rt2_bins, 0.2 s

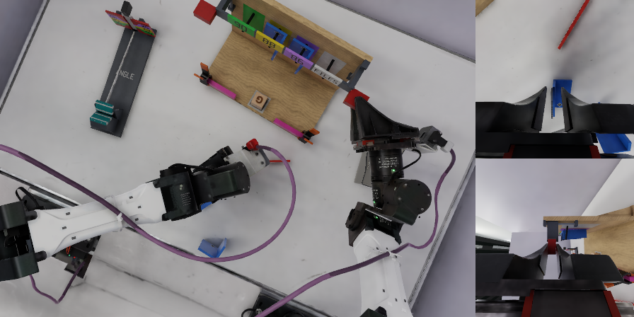R 492 -205 212, 88 47 0, 0 1 -100, 17. L 260 -7 46, 35 -22 -91, -56 -83 -1, 34. Camera 288 -41 865, 3 1 -100, 39 -92 0

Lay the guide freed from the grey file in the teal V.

0 128 128 128 128 128 128 206 128 128 127 128 128 128 159
